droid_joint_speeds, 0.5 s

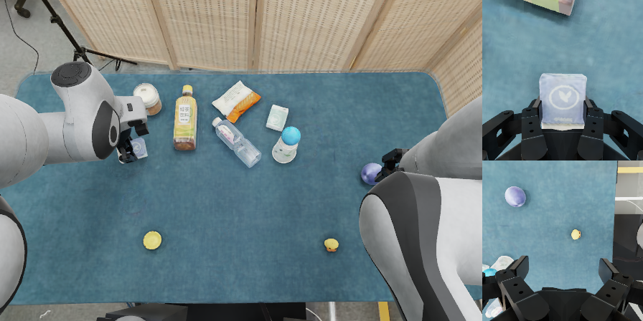R joints 1 -41 1 -154 -1 113 45, 332 -244 303, 1 -3 -100, -100 -3 -1, 85. L joints 7 13 3 -139 -1 152 31, 483 335 68, -1 0 -100, -91 -41 1, 45. Camera 174 5 842, 37 3 -93, 10 -99 1

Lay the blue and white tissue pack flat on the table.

[0.00, 0.00, 0.00, 0.00, 0.00, 0.00, 0.00, 0.00, -0.07, -0.09, -0.08, -0.14, 0.02, 0.05, 0.09, 0.95]
